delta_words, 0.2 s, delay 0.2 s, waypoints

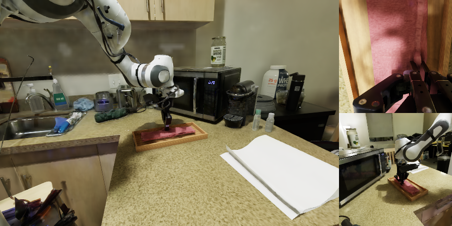R -24 338 727, 1 100 -1, -25 1 97, 9. Camera 375, -1 33 94, 100 3 0

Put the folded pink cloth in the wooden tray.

R left 2 near 2 ccw 1 close 9
